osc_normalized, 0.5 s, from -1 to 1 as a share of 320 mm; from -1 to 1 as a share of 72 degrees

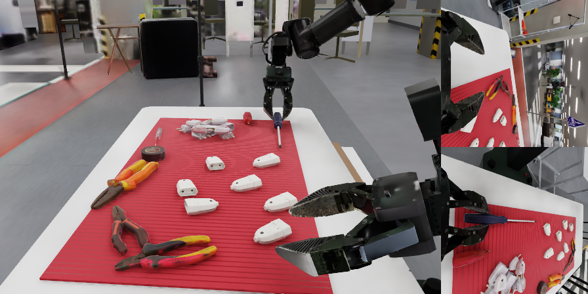R 381 -411 32, 2 68 -73, 100 -3 0, 26. L 442 370 125, 90 -25 -37, -27 -96 0, 86. Camera 483 787 395, 6 -93 -36, -100 -6 0

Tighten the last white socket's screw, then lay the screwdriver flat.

[0.000, -0.001, -0.022, 0.000, 0.001, 0.005, -0.06, 0.000, 0.000, 0.000, 0.000, 0.000, 0.000, -0.82]
